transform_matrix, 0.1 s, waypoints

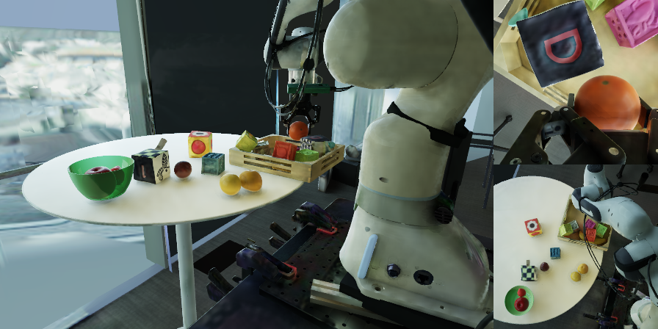R 438 -507 88, 0 2 -100, 80 60 1, 69. Camera -82 476 325, 58 -75 -31, -79 -61 0
matrix: -0.601 0.799 -0.002 0.438 0.799 0.601 0.020 -0.507 0.017 0.011 -1.000 0.088; gripper: 0.069

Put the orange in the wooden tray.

matrix: -0.603 0.797 -0.006 0.442 0.798 0.603 -0.001 -0.512 0.003 -0.005 -1.000 0.085; gripper: 0.029
